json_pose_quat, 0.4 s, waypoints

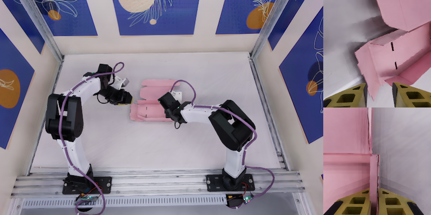R 361 -84 24, 61 -4 -79, -3 -100 3, 6. L 373 146 76, 6 -58 -81, -26 -80 55, 30. Camera -179 -11 955, 51 -1 -86, -2 -100 0
{"right": {"position": [0.361, -0.084, 0.024], "rotation": [0.017, 0.947, -0.008, 0.321], "gripper": 0.006}, "left": {"position": [0.373, 0.146, 0.076], "rotation": [0.298, 0.945, -0.116, 0.066], "gripper": 0.030}}

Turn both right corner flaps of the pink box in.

{"right": {"gripper": 0.000}, "left": {"position": [0.382, 0.136, 0.084], "rotation": [0.175, 0.951, -0.251, 0.050], "gripper": 0.034}}
